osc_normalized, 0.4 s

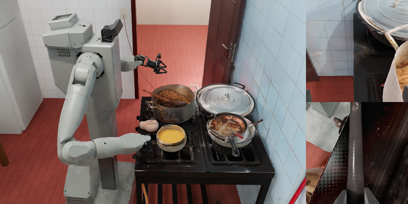R 308 -237 16, -17 41 -90, 88 48 5, 18. L 408 466 261, 93 7 -37, 8 -100 0, 89. Camera 507 -1541 1320, -8 82 -56, 100 10 0

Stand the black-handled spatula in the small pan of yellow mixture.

[-0.002, 0.001, 0.134, -0.003, 0.004, 0.001, 1.00, 0.000, 0.000, 0.000, 0.000, 0.000, 0.000, -0.97]
